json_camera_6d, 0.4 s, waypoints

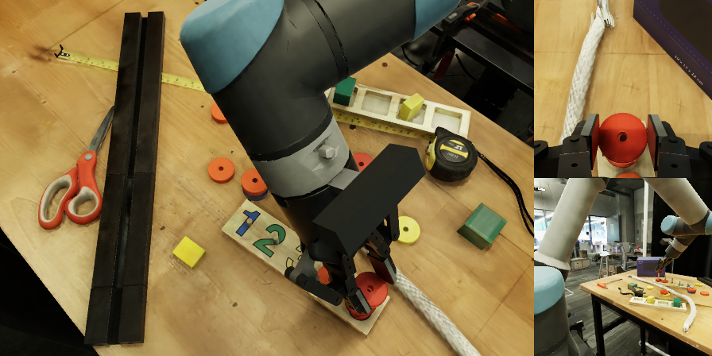R 104 106 446, 45 74 50, -70 64 -32, 33. Camera 538, -1 -46 -89
{"arm": {"position": [0.104, 0.106, 0.446], "rotation": [0.555, 0.208, -0.805, -0.700, 0.641, -0.316], "gripper": 0.033}}

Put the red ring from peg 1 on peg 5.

{"arm": {"position": [0.105, 0.108, 0.449], "rotation": [0.553, 0.208, -0.807, -0.699, 0.643, -0.313], "gripper": 0.020}}
